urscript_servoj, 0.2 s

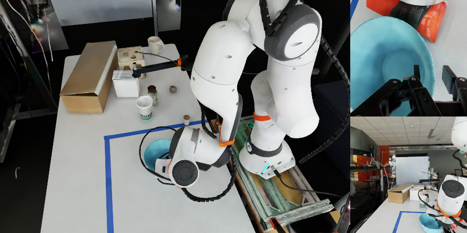R joints 4 11 3 -156 -59 142 36, 322 -36 56, -9 -52 -85, -45 78 -43, 36. Camera 453 439 919, -16 -65 -74, -97 24 0
servoj([0.0697, 0.1922, 0.0478, -2.7186, -1.0313, 2.4871, 0.6232])
rq_move(151)

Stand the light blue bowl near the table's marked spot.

servoj([0.0651, 0.2240, 0.0361, -2.7011, -1.0649, 2.5119, 0.6581])
rq_move(255)
